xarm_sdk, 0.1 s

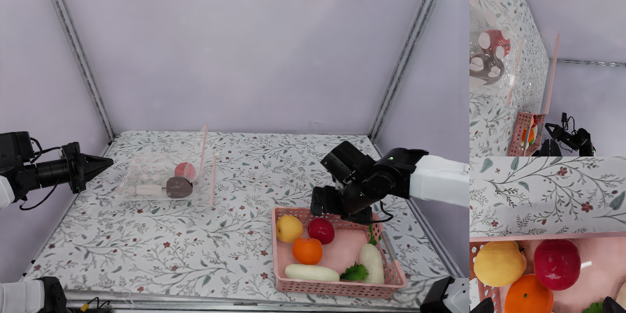R 229 -224 135, 37 12 -92, -9 -98 -16, 87. L 303 341 239, 61 -75 -25, 18 -18 97, 0. Camera -181 6 668, 76 2 -64, 2 -100 -1
right.set_servo_cartesian([229.0, -224.4, 134.6, -170.0, -20.4, -9.0])
right.set_gripper_position(826)
left.set_servo_cartesian([302.8, 341.2, 238.9, 104.5, 1.4, 39.4])
left.set_gripper_position(0)

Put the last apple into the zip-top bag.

right.set_servo_cartesian([228.7, -225.0, 131.3, -170.4, -19.9, -9.1])
right.set_gripper_position(829)
left.set_servo_cartesian([302.7, 341.1, 239.0, 104.5, 1.4, 39.4])
